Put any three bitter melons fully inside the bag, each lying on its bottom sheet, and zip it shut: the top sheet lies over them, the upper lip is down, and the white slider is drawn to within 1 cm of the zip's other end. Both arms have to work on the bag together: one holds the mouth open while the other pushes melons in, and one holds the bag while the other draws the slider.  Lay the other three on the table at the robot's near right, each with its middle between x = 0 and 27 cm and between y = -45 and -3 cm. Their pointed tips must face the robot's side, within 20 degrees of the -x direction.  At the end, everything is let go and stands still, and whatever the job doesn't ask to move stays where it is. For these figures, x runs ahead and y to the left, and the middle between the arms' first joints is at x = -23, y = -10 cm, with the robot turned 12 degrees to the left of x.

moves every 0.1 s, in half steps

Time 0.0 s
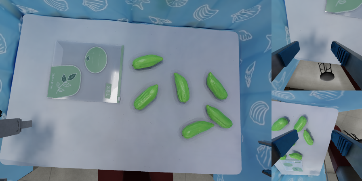C582 R600611212495600500502500400074e569490184 L404631236497600498600503507074e391601197

Re500500500
R505502505500504500500e501502504 L504500503
R505502505500508500500e501502504 L504500503
R503502505500512498500e500502502 L504498501
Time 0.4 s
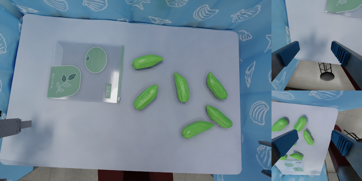C582 R600611212495600500499500400074e569491184 L403631236497600498600503507074e391600197

R503504507500514498500e499502504 L504498501
R503504508500516500500e501502506
R503504507500518500500e501504508
R503504507500520498500e499504508
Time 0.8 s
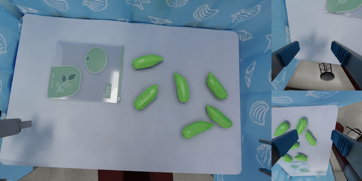C582 R600612213495600500486499401074e569491185 L403631236497600498600503507074e391600197

R505506509500524498500e501504508
R505506511498526500500e502506512
R503506510498528500500e500506512
R503508510500530498500e499506510
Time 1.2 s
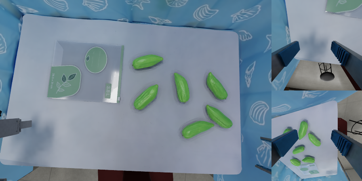C582 R600613215496600500466498406074e569492187 L404631236497600498600503507074e391600197

R505508511500532498500e500506512
R505508511498534500500e500508514
R504510513498536500500e500508514
R504510513500538498500e500508512
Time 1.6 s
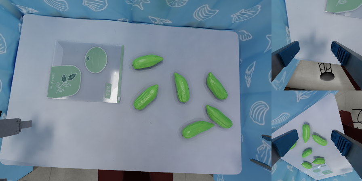C582 R601615217496600500442498419074e568494189 L404631236497600498600503507074e391600197

R504510513500540498500e498508512
R502510512500540500500e498510514
R502510512498542500500e500510514
R504512513498544498500e500510514
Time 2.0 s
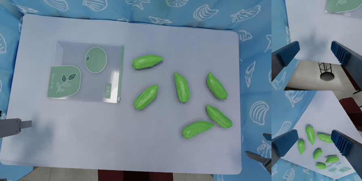C582 R601617219497600500419497441074e568495192 L404631236497600498600503507074e391600197

R504512515500544498500e498510514
R504512515500546498500e500512514
R502514512498546500500e500512516
R502514514500546500500e500512516
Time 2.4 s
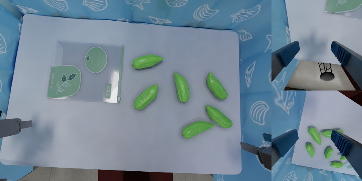C582 R600620222497600500404497473074e567498195 L404631236497600498600503507074e391600197

R504514515500548498500e498512514
R504514513500548498500e498512516
R502516512500548498500e500514516
R502516514498550500500e500514516
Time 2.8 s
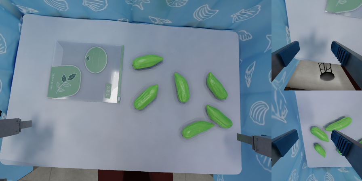C582 R600623225498600500401498511074e567500197 L404631236497600498600503507074e391600197

R502514514498550500500e500514516
R502516512500550498500e498514514
R502516512500548498500e498514514
R502516512500548500500e500514514
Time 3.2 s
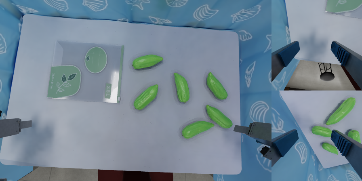C582 R600626227498600500412499548074e566503200 L404631236497600498600503507074e391600197

R502516512500550500500e500514514
R502516512500550498500e498514514
R500518512500548498500e498514512
R501518510500548500500e500514514
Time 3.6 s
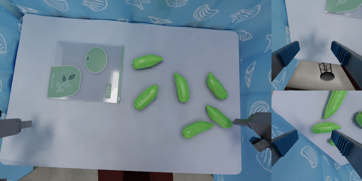C582 R600629229499600500437500578074e566506203 L404631236497600498600503507074e391600197

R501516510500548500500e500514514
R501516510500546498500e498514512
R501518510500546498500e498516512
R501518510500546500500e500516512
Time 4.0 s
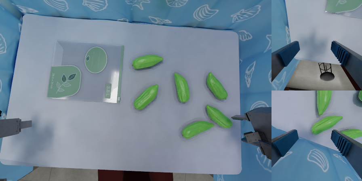C582 R599633231499600500469500595074e565509205 L404631236497600498600503507074e391600197

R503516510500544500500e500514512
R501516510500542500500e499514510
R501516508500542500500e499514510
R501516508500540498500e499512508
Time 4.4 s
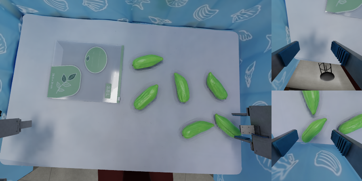C582 R599636233499600500498500600074e565512207 L404631236497600498600503507074e391600197

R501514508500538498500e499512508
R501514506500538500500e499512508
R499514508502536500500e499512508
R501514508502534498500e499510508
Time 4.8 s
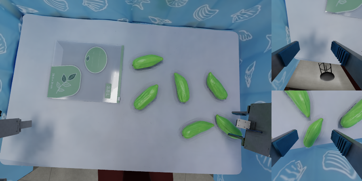C582 R598639234499600500530500595074e565514209 L404631236497600498600503507074e391600197

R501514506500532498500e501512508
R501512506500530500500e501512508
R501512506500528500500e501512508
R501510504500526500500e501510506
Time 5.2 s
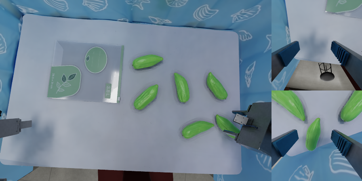C582 R597641235499600500551501586074e565516210 L404631236497600498600503507074e391600197

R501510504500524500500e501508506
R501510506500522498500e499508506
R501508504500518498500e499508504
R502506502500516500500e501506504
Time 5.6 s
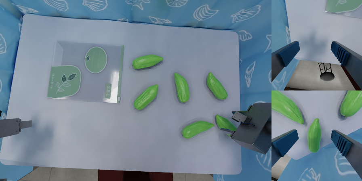C582 R597643235499600499563501578074e564518211 L404631236497600498600503507074e391600197

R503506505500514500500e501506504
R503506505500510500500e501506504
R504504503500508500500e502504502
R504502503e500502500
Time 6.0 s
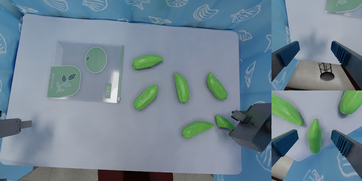C582 R597644235499600499568501573074e564519211 L404631236497600498600503507074e391600197

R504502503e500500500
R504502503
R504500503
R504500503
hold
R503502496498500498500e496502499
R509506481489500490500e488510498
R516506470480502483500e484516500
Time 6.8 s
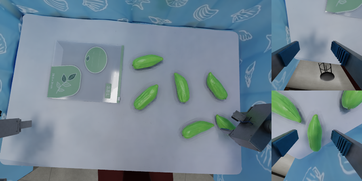C582 R599644233504600494570501572074e563520211 L404631236497600498600503507074e391600197

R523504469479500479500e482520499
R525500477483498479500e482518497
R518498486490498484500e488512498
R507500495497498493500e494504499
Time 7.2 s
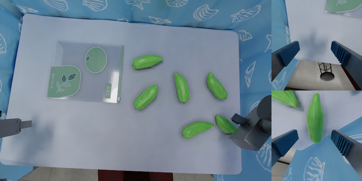C582 R603644229517597483570500572074e560523211 L404631236497600498600503507074e391600197

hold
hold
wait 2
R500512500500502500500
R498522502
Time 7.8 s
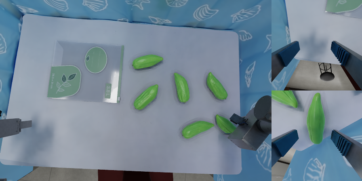C582 R602646229517597483570500572074e560524212 L404631236497600498600503507074e391600197

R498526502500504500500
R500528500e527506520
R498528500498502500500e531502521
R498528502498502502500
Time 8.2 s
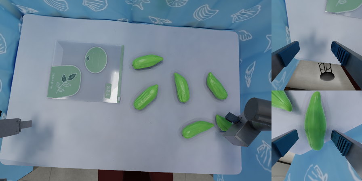C582 R602652229517597482571501570074e563526215 L404631236497600498600503507074e391600197

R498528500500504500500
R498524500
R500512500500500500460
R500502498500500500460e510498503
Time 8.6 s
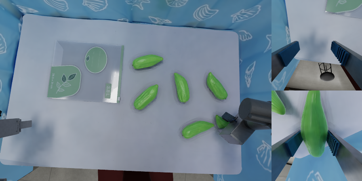C582 R602656229517597482572500569049e564529216 L404631236497600498600503507074e391600197

R500500500500502500460
R500500500500500502460
R500500500500500500460
R500500500500500500460
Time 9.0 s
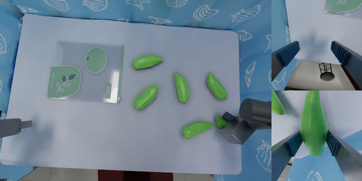C582 R602656229516597482573500569048e565528216 L404631236497600498600503507074e391600197

R500466498
R500432500
R499422504
R500422502
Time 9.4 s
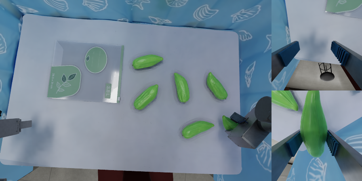C582 R602643229516597482573501568048e565520212 L404631236497600498600503507074e391600197

R500456502
R500490502
hold
hold
Re502498500
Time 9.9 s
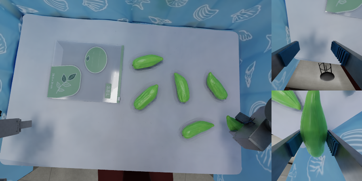C582 R602639229516597482573501569048e565516210 L404631236497600498600503507074e391600197

R494500499501494504490e504492499
R486502496503486510490e509486495
R480502495504480513490e513480494
R475500494508476515490e517474492
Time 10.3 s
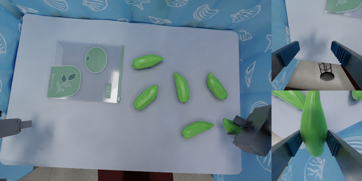C582 R598639228511598486562504578048e566513209 L404631236497600498600503507074e391600197

R468498495510472518490e521468491
R466496495510470516490e524468489
R465492493510468516490e524466487
R463490493512466516490e526466486
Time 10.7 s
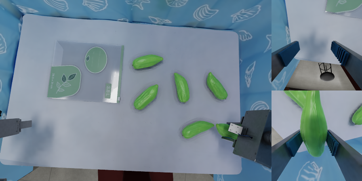C582 R591638226500600495540504592048e571506206 L404631236497600498600503507074e391600197

R463488493514466512490e527466484
R465486493515466510490e525468481
R469484492513468508490e525472483
R473484492511474506490e522474485
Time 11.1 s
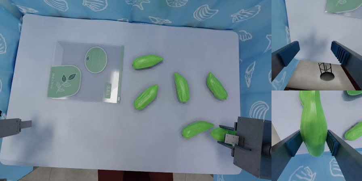C582 R584636224493600504515497599048e576500203 L404631236497600498600503507074e391600197

R477486493509478505490e518480486
R485490494508484503490e514486490
R492494499504492501490e507492495
R496498499e502498498
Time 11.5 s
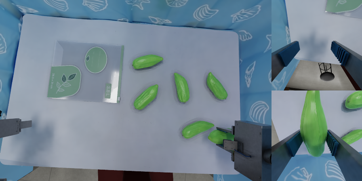C582 R581634223491599508505493600048e579497201 L404631236497600498600503507074e391600197

hold
hold
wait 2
R498500502500498500490e504500503
R493502505502494500490e503502505
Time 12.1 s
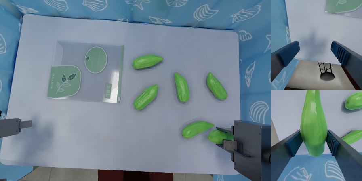C582 R580634224491599508503492600048e579497201 L404631236497600498600503507074e391600197

R486506510506488501490e499506506
R480510515506486501490e497508510
R473514518508482499490e496512512
R467516522510476497490e494514513
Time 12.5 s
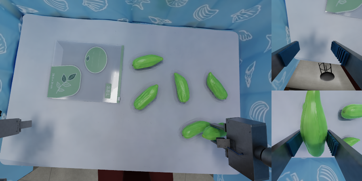C582 R575636227489599513491486599048e579499203 L404631236497600498600503507074e391600197

R460518523510474497490e494516515
R456518522512470498490e494518517
R452518522514470498490e494520517
R451520519515470496490e493522519
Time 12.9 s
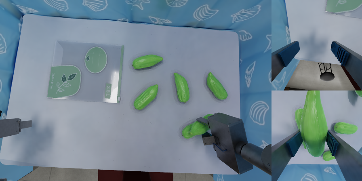C582 R567639232488597519470478593048e578502206 L404631236497600498600503507074e391600197

R449520517513470494490e491524519
R448518513513468494490e488524516
R448518509513468492490e491526519
R449516507512466490490e491528519
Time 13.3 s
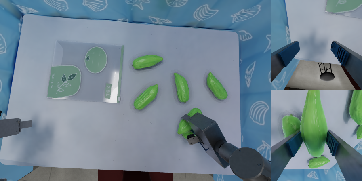C582 R555644235488595527443471577048e575508211 L404631236497600498600503507074e391600197

R451516501510470489490e491528519
R454514497510472489490e493530519
R459512492508472487490e494530517
R464512487504472486490e494530517
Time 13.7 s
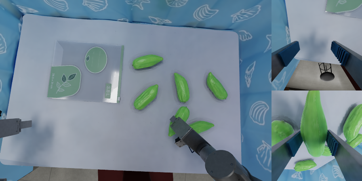C582 R547647235490595531426472562048e574513214 L404631236497600498600503507074e391600197

R466512483502474486490e494530515
R471510480502476484490e492530515
R475506476500478484490e492528513
R477506475498478486490e494526511
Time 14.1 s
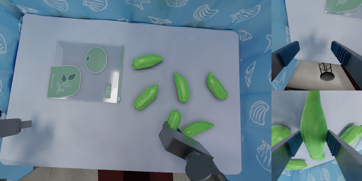C582 R540649229497595530411483543048e572520218 L404631236497600498600503507074e391600197

R482506473496480487490e496526512
R486502472496482487490e497524510
R488500474496484487490e497522508
R489502476493484489490e497520508
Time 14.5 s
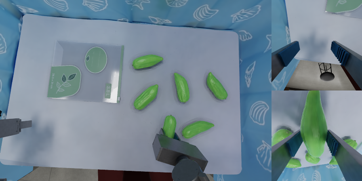C582 R537650223502596526405494530048e571525220 L404631236497600498600503507074e391600197

R493502479493488493490e499516506
R494498483495492495490e499512504
R495498489499492496490e497510504
R497500495e498508502
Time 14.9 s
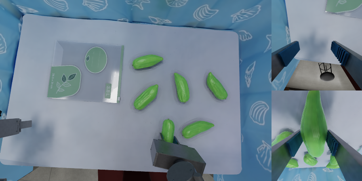C582 R537650220505597524403499523048e571528221 L404631236497600498600503507074e391600197

Re500502500
hold
R497498504
R497498504
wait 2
R500512500
R498524500
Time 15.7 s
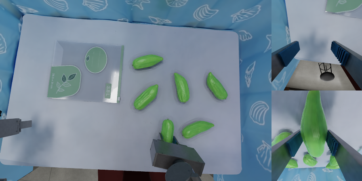C582 R536651220505597524403499523048e570529221 L404631236497600498600503507074e391600197

R500528500
R500528500e510542516
R500514500498500500514e512532514
R500504500498500500507
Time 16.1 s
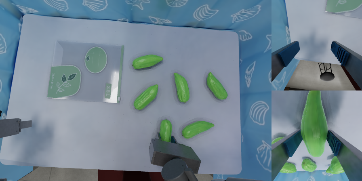C582 R536656219505597523403499522056e571535223 L404631236497600498600503507074e391600197

hold
hold
hold
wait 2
R500472500
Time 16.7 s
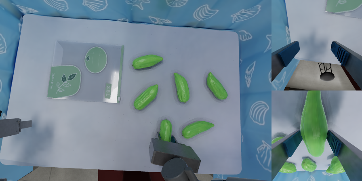C582 R536654219505597523403499522055e571534223 L404631236497600498600503507074e391600197

R500444500
R500436502
R500436502e530470500
R502464502e522490503
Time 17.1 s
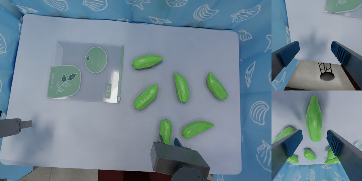C582 R536642220504597523402499522055e576526222 L404631236497600498600503507074e391600197

R502492500
hold
hold
hold
L507504505e504502501
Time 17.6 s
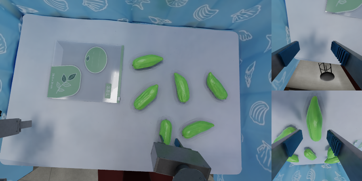C582 R536642219504597523402499522055e576526222 L404631236497600498600503507074e392601197

L525514522502498498500e514502504
L550526546507494497500e527504510
L572536563509492495500e542506514
L590544575513494496500e554506516
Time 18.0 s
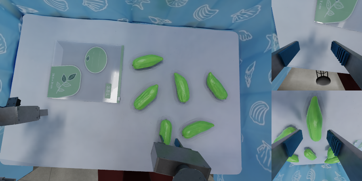C582 R536642219504597523402499522055e576526222 L417637247500600504599500512074e399601199

L605548588516494498500e562504517
L614546593520496501500e568500518
L622540594526500504500e572498516
L628532595532506505500e577494513
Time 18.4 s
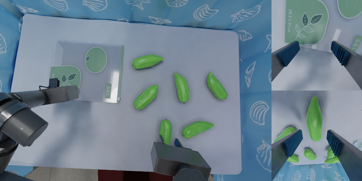C582 R536642219504597523402499522055e576526222 L442647268498598522599499513074e414601203

L633520590534510505500e577492511
L632506581534512505500e574488508
L629494571534516503500e568486506
L619484557532518503500e558486502
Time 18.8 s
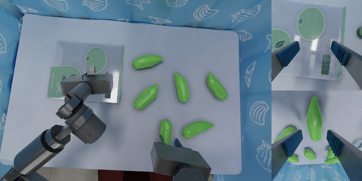C582 R536642219504597523402499522055e576526222 L470648285499589546600500503074e429599205

L601480543528518502500e546488501
L579482529522514501500e535490499
L546488517512508500500e520494499
L517496506e508496501
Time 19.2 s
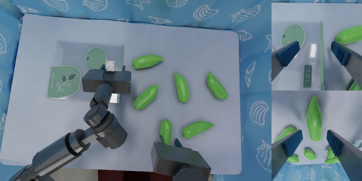C582 R536642219504597523402499522055e576526222 L484645290503582557600500494074e436597205

hold
hold
hold
hold
L500512498500500500462
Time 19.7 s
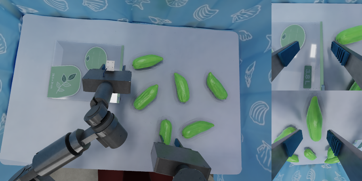C582 R536642219504597523402499522055e576526222 L484645291503582557600500494074e436597205

L500522498500502500462
L500526498500502500485
L500528498
L500528498
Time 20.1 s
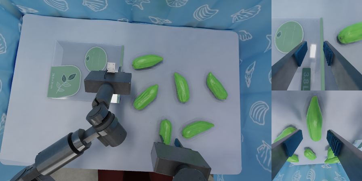C582 R536642219504597523402499522055e576526222 L484651290504582558600500493037e435599203

L498528498500502502500
L501528496
L500526498
L500514500500502500463
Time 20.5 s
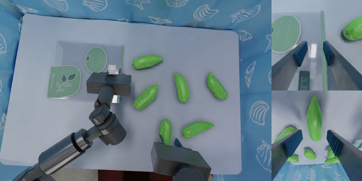C582 R536642219504597523402499522055e576526222 L484656290504582557600501492024e435600202

L500504498500502500463
L500502498500500500488
L500502500500500500495
L500500500500500500495
L500500500500500500495
